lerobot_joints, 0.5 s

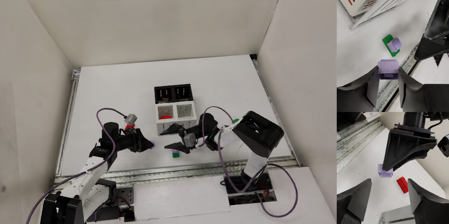R joints 40 100 29 71 -66 -44, 185 44 142, -28 96 0, 69 20 70, 59. L joints -17 54 20 -2 42 -22, 195 118 111, 39 -82 -43, -48 -58 66, 31. Camera -184 49 966, 53 -3 -85, -10 -100 -2
{"right_j1.pos": 40.3, "right_j2.pos": 100.2, "right_j3.pos": 28.6, "right_j4.pos": 71.1, "right_j5.pos": -65.6, "right_j6.pos": -44.3, "right_grip.pos": 69, "left_j1.pos": -16.6, "left_j2.pos": 53.9, "left_j3.pos": 20.3, "left_j4.pos": -1.5, "left_j5.pos": 42.0, "left_j6.pos": -22.1, "left_grip.pos": 36}

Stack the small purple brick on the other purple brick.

{"right_j1.pos": 40.3, "right_j2.pos": 100.2, "right_j3.pos": 28.6, "right_j4.pos": 71.1, "right_j5.pos": -65.6, "right_j6.pos": -44.3, "right_grip.pos": 70, "left_j1.pos": -14.8, "left_j2.pos": 65.5, "left_j3.pos": 17.5, "left_j4.pos": 27.4, "left_j5.pos": 65.0, "left_j6.pos": -28.0, "left_grip.pos": 23}
